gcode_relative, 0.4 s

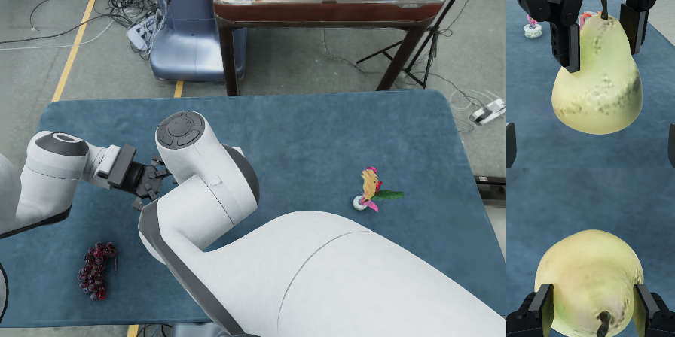R 434 77 181, 0 0 -100, -95 -30 1, 45. L 459 161 162, -20 -91 -37, -98 21 1, 85. Camera 226 -27 851, 40 1 -91, 2 -100 -1

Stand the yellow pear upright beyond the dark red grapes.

T1 G91 G1 X0.4 Y0.3 Z-0.1 A0.0 B0.0 C0.0 S20.0
T2 G91 G1 X1.6 Y0.4 Z0.5 A0.0 B0.0 C0.0 S85.0
